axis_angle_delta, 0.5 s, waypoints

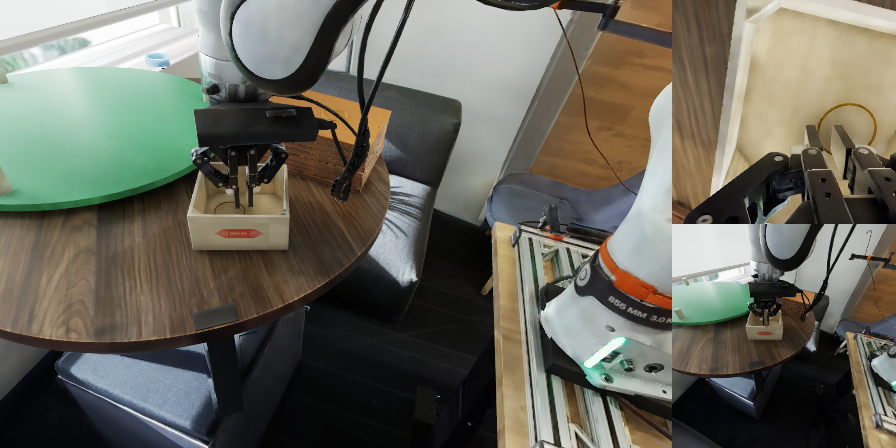R 560 85 28, 0 0 -100, 76 65 0, 16. Camera 295 485 391, 21 -74 -65, -93 -36 12

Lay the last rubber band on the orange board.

position: -0.1 0.0 -0.9; rotation: -0.17 0.97 -0.16 0.2; gripper: 1.6
